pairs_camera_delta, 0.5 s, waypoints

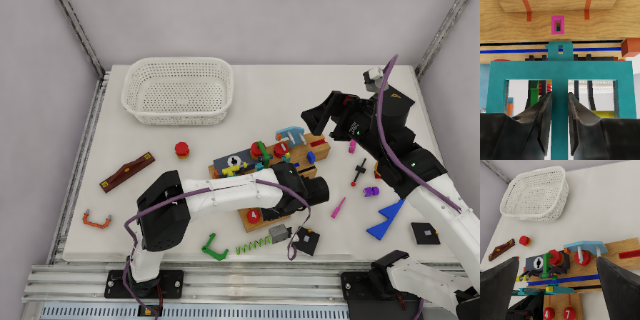R 186 -103 803, -43 -61 67, 84 0 54, 91. L 53 58 916, -17 3 98, -94 29 -18, 18. Camera 958, -1 -50 -86

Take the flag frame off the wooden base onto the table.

R: position x=+0 y=+0 z=+0 | L: position x=+3 y=-1 z=-6 rotation rx=+1.0 ry=+0.6 rz=-0.9 grip=-14
